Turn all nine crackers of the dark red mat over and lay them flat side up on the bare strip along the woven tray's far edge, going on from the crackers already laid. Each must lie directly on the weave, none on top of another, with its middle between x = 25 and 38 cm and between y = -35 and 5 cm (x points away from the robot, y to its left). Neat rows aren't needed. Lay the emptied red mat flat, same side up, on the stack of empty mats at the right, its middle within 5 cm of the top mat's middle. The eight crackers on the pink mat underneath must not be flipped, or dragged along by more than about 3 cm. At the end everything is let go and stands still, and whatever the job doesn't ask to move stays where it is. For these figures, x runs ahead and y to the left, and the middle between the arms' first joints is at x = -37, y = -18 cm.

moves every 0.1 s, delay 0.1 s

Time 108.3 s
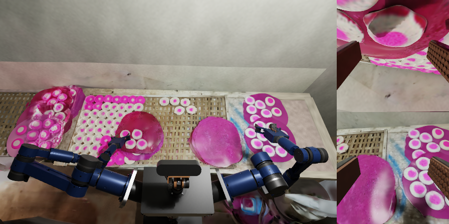C559 R635754385497565576600507498075 L417829403511567574401517499075

L502513508
L501509504
L501504500500500500470
L500500498500500500470
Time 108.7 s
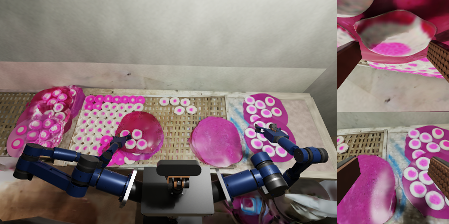C559 R635754385497565576600507498075 L418833406511567574401517499071

L500499499500500500479
L500499500500500500483
L499499499500500500483
L500500500500500500483
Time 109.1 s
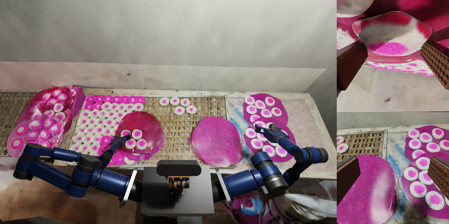C559 R635754385497565576600507498075 L418833406511567574401517499064

hold
hold
L500495499
L500489500
L500488501499492491490
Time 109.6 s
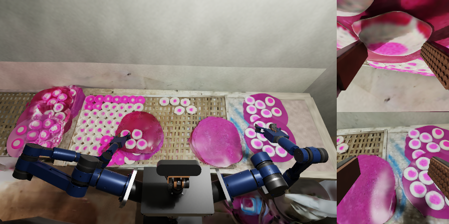C559 R635754385497565576600507498075 L418832406510567574401517499064

L500490501497483481490
L500490502497477473490
L501487503497472468490
L503487505497470465490
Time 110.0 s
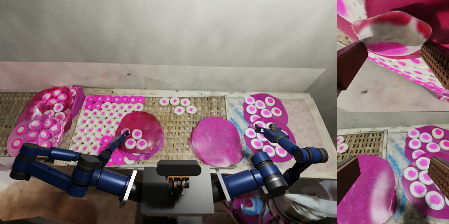C559 R635754385497565576600507498075 L418827406511566574417547470063

L505487507498468463490
L507489510499469462490
L510490513500471461490
L512490519500472461490
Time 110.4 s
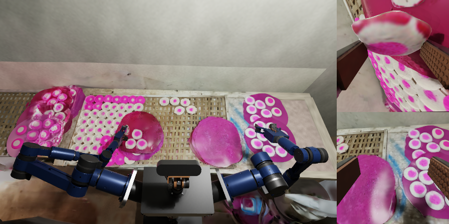C559 R635754385497565576600507498075 L421822410512562578480578441063

L515491523501472459490
L521492531502473458490
L527493537502475458490
L532495545503479460490
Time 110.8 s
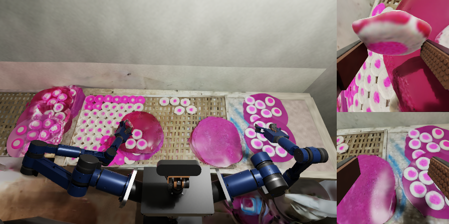C559 R635754385497565576600507498075 L428818421513552584554567450063

L537497553503482462490
L539500554503486469490
L540500555503489474490
L538503555502493479490
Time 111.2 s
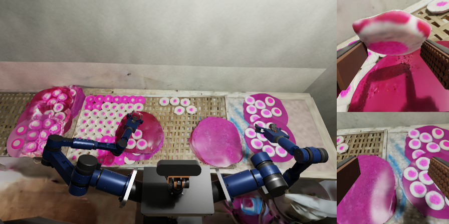C559 R635754385497565576600507498075 L442818444514541590592529472063

L536504556502495484490
L538506555502496487490
L539508554502497489490
L535511549501498493490
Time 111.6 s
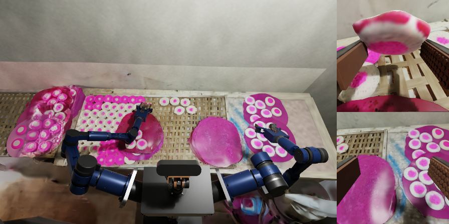C559 R635754385497565576600507498075 L457821468516535592598506481063

L530513544501499496490
L523516533
L514518521
L506517511499499500490
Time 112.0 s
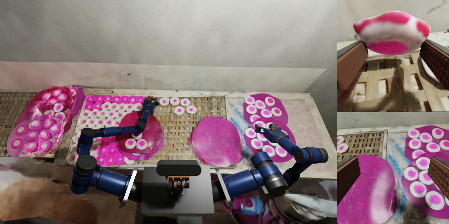C559 R635754385497565576600507498075 L468827485517533593598501482063

L503516503
L501513494496500500490
L499510488493500501490
L497507488493500501490
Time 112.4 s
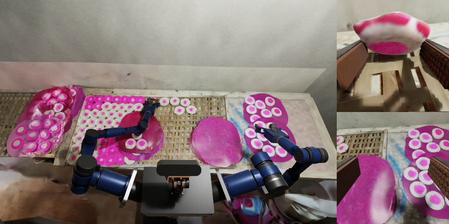C559 R635754385497565576600507498075 L469833485516537591599500483063

L497508488494500501490
L499507492495500501490
L499506495497500501490
L500500498
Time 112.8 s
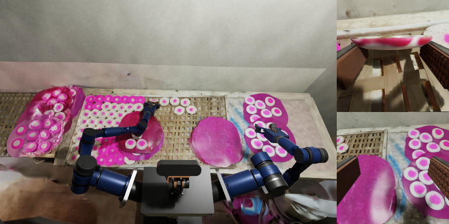C559 R635754385497565576600507498075 L468836481515545588599500483062

L500495499
L502496509
L504499519
L503501512500500500515
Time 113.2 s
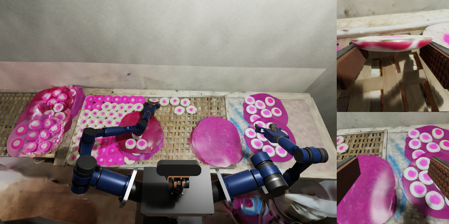C559 R635754385497565576600507498075 L468836483515546587598500483062

L501501502500500500515
L500501500500500500512
hold
hold
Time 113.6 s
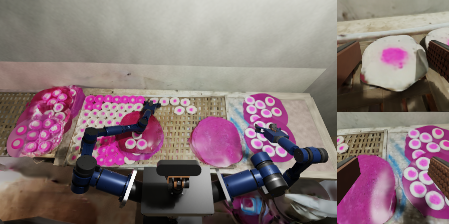C559 R635754385497565576600507498075 L469836485515546588598500483075

hold
L500499494
L498497488
L497491485
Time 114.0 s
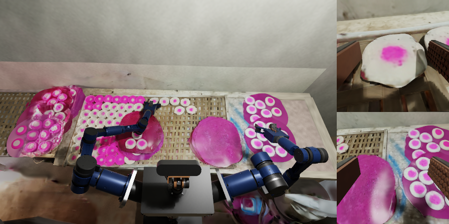C559 R635754385497565576600507498075 L469836483515546588599500483075

L495487483
L494481475501507512500
L490476469502513524500
L485478462503519534500
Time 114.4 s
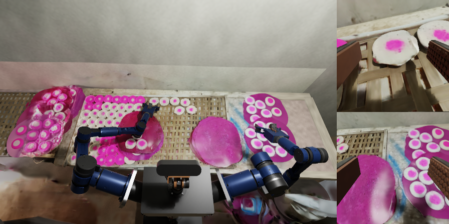C559 R635754385497565576600507498075 L466829474515547587596514475075

L484484457503524541500
L482488456503525542500
L482490456504525542500
L483493457504526542500
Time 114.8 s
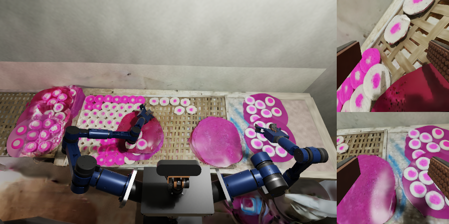C559 R635754385497565576600507498075 L460822455516552584555566449075

L483494457504527542500
L483495457504528541500
L484497458503528541500
L483498459503529541500
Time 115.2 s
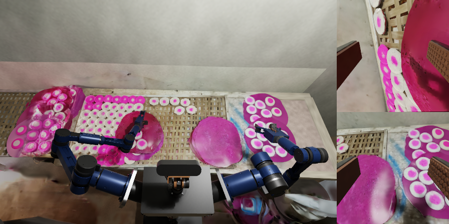C559 R635754385497565576600507498075 L453820436516557580479581446075

L484498458503529539500
L483499458504530539500
L483501457503531539500
L483503459503530537500
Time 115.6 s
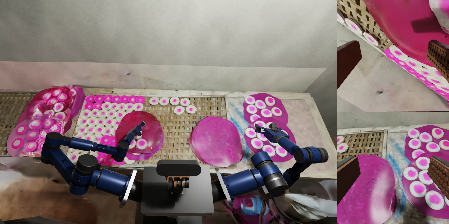C559 R635754385497565576600507498075 L446819418515563576416549477075

L484505461503529535500
L487510469502523528500
L490513475501519522500
L494509486500510511500
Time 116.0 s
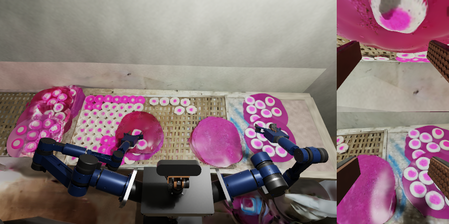C559 R635754385497565576600507498075 L440822403514567573402502517075

L498503496
hold
hold
L501509507
L503518515
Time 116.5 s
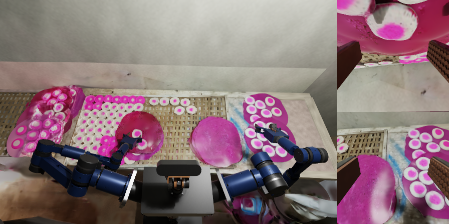C559 R635754385497565576600507498075 L439824401514568572403497522075

L503519515501499500500
L503518512
L502514507
L501509504
